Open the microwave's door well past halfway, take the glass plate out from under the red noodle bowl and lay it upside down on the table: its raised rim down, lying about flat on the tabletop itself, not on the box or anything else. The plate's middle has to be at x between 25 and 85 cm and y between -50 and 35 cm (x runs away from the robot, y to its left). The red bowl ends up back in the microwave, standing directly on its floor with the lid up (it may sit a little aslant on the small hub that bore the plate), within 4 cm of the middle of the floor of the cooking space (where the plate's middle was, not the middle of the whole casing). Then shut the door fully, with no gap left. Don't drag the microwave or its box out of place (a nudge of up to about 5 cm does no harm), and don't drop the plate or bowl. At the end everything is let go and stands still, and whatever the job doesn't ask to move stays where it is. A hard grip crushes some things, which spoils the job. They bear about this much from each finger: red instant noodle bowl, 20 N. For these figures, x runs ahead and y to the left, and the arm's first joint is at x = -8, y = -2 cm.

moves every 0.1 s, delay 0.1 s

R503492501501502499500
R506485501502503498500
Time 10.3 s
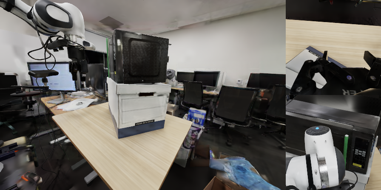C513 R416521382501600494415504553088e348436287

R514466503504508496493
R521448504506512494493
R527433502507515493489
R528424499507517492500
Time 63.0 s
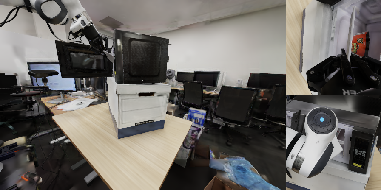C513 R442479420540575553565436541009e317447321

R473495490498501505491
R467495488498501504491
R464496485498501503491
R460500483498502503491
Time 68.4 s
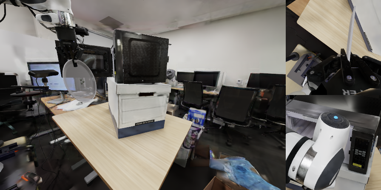C513 R408500387496597523600505498009e305457321

R502536501504524512491
R502536501504524512491
R503538503506522513491
R504539504509520515491
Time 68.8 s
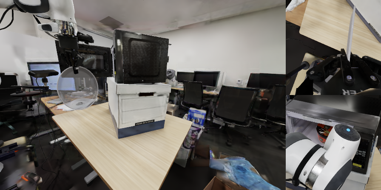C513 R410509385490596526595517474009e306457326

R504541505511518517491
R505542507513516519491
R505542508515515521491
R504542510515515522491
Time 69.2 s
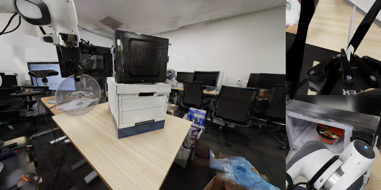C513 R412519384483591537585532459009e309456329

R503542510516514523491
R502542511516514524491
R501542511516514524491
R500541511516513524491
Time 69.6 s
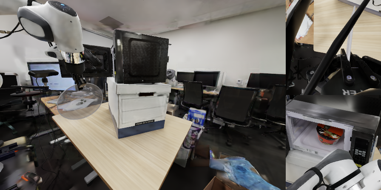C513 R415530384473581551570553453009e319448331

R500541511517513524491
R499541512517513524491
R498541512517513524491
R497540512517512525491
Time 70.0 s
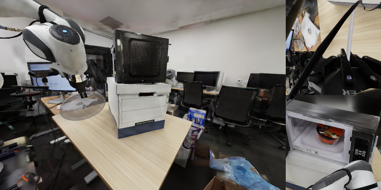C513 R418541384467568565551571451009e335440330

R495538513517511524491
R494535514516510522491
R491529515514508518491
R488524515512505515491
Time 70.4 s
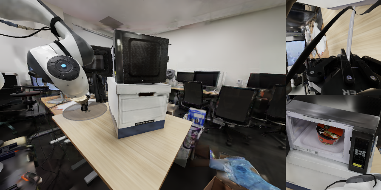C513 R422551384466554577530584454009e356434326

R486519515510502512491
R485514515508501509491
R485511516507500508491
R485509515506500507491
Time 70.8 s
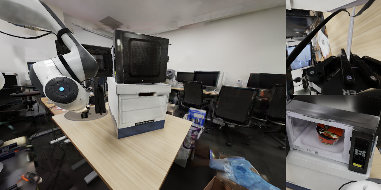C513 R423557384467547582521588458009e370432321

R483506515506499506491
R482507514505498506491
R481508513505498505491
R481508513504498505491
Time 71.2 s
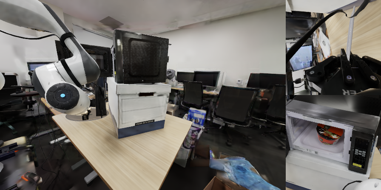C513 R424559384467545583519589459009e375433319

R480507512504498505491
R480506511503498504491
R480506511503498504491
R479505511503498504491
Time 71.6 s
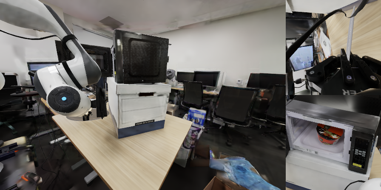C513 R424560385467544583519590460009e378433318

R479505511503498504491
R480505510502498504491
R483503507502498503491
R488502504
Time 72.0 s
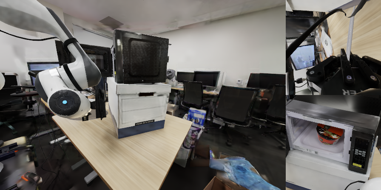C513 R421561387465541584517591462009e379433317

R494500501
R498499499
R500499498
R500498498
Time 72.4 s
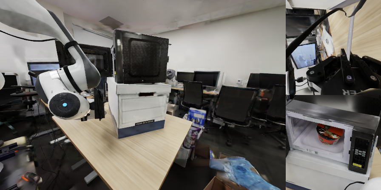C513 R419561388463540584516592463009e380433317

R500499498
R500499498
R500499498
R500499498
R500498498
R500499498
R500499498
R500501497
R500504496
R500512493498500499518
R501519490497500499518
R502531487493500497530
R503543485489499496520
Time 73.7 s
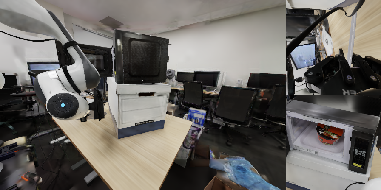C513 R419563387465541584517591463023e381434317

R502550486486499496517
R502553489485498495508
R500552493484497495510
R499551496484497495500
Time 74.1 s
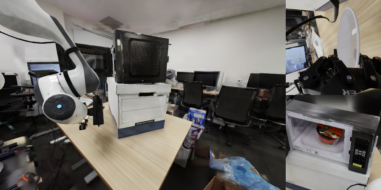C513 R421574382468553579521585452046e385434316

R499545499486497495500
R500539501489498496500
R502531503492498497500
R504525504495499498500
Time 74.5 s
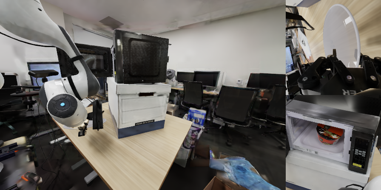C513 R420584379469564571525577441049e390436315

R505519505497500498500
R504514505
R505512502
R506510498
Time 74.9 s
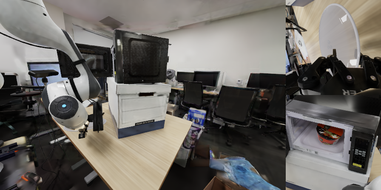C513 R420587379470565569526576440049e394437315

R510509491
R513509484
R515509477
R515508474
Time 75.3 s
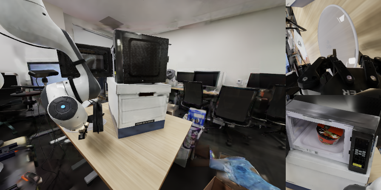C513 R422588377471566569526575439049e394437314

R514503475
R513497477
R511483478
R510472478
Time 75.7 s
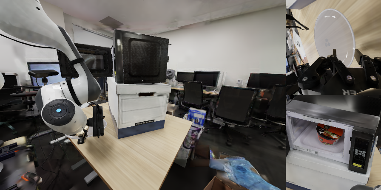C513 R426587370472566570526575440049e393437312

R507469480497498501500
R505472482496499500500
R501483486495499500500
R498494489495499501500
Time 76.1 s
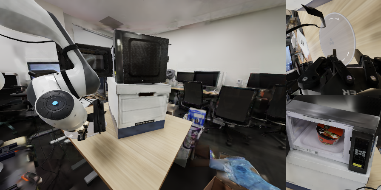C513 R429578366471564571527576441049e385434313

R495502491496499502500
R494506493497499502500
R495507493497500502500
R496507494497500502500
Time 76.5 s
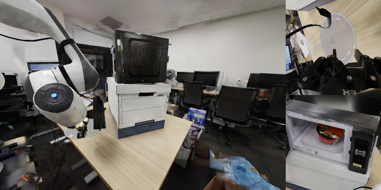C513 R429576365471566570528575441049e381433315

R498506494
R500505496
R501504498
R502504499
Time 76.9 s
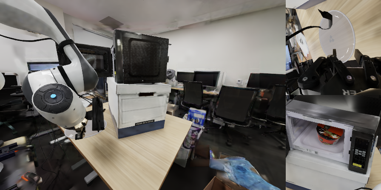C513 R428576364470566569526575439049e381433315

R502504500
R501504500
R501503501
R500502501
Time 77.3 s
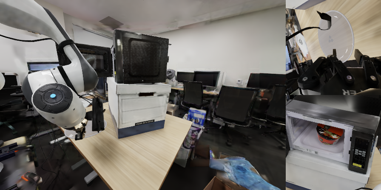C513 R428577363470567568526574439049e381433315

R500501502
hold
hold
hold
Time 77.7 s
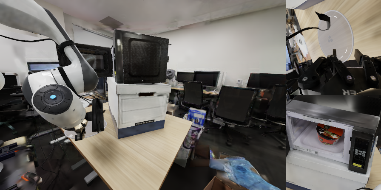C513 R428577363470567568526574438049e382433314

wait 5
R500493502500497498500
R497487503499495497500
R492472505498488494500
R486458506497483492500
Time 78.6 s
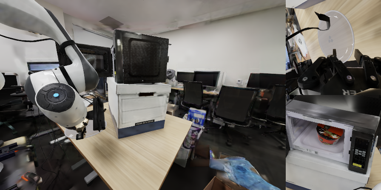C513 R428577364470568567529574439049e380433315

R481444508496478490492
R478436507495476488492
R475434506494476487490
R474434505493476487500
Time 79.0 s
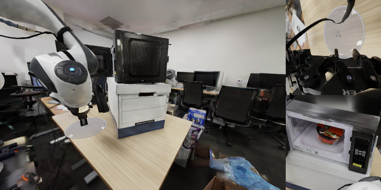C513 R425563368462571559548569447041e365433321

R474434504493477487493
R474435504494477488500
R475435504495477488493
R476435504495477489500
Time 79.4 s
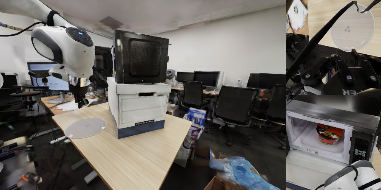C513 R419546371459580544570558458034e342436326

R476435504496476489492
R477435504496476489500
R477435504497475489493
R477436504497475489500
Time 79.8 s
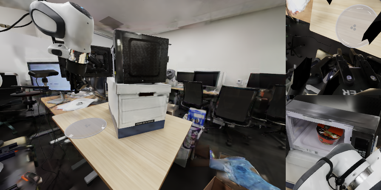C513 R414528374461587530584547474025e328441326

R478439506497474490494
R479441507497474490500
R481446510497474491500
R482450513496474491500
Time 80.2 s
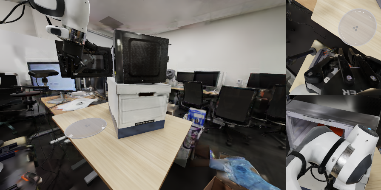C513 R409511378467593517594534495019e321445323

R484454515496474491500
R485456516495474491500
R485457516495474491494
R485457517495473492494
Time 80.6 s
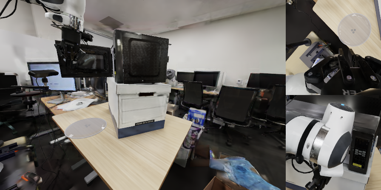C513 R405498384477597507596522517019e319445321

R486457517495473492493
R487457517494473492500
R488457517494474492500
R488457518494474493500
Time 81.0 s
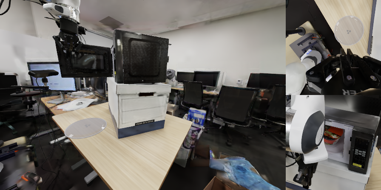C513 R401487390490599498591510541011e319445320

R488457518494474493500
R488457518493474493500
R489457518493474493495
R489456518493474493495
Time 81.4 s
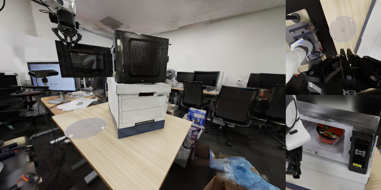C513 R397475397504600493578502562011e320444320

R489456518493474493494
R489456517493474493500
R490456517493474493500
R490456517493474493500
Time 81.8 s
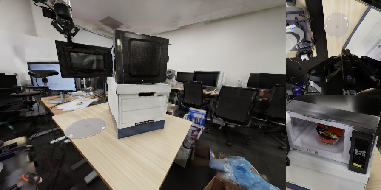C513 R394463405519598491560496580004e323443321

R493468510494482496500
R496480503495489500500
R500490497496494502496
R503495494496497504496
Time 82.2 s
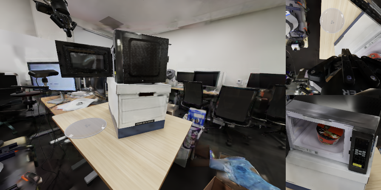C513 R391455410528596492545494589004e325442322

R503497493497498504496
R502497493497498503500
R501497495497499502500
R501498496
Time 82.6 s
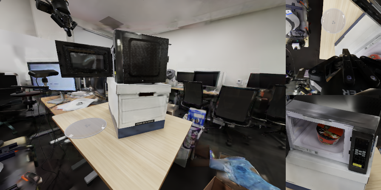C513 R391454409526596490544497590000e327441322

R500499498
hold
hold
hold
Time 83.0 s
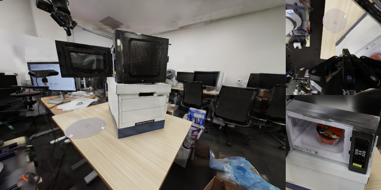C513 R391454408525596489543499590000e329440322

hold
hold
R496489508499493496500
R491479516498486493500
R484477528498482491500
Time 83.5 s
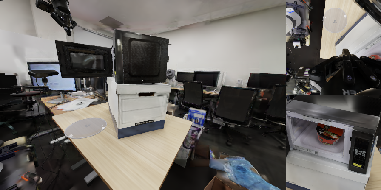C513 R391453409527596489540499591000e329440323

R478479536499481491500
R481485534499484493500
R482490537500486494500
R482493541500486495500
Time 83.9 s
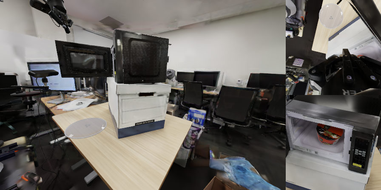C513 R384448417538592491524499597000e328441326

R481494545501486495500
R486495537502489497500
R485494537502489496500
R483493540502488496500
